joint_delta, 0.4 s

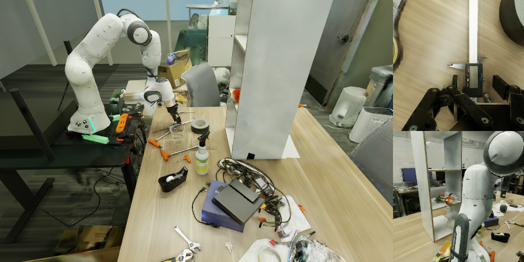R joints 24 48 9 -135 24 199 155, 430 240 30, 21 13 -97, 50 -87 -1, 58. Camera 579 -1000 872, -1 80 -59, 100 1 0

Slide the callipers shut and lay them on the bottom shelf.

R503522496514497508494501
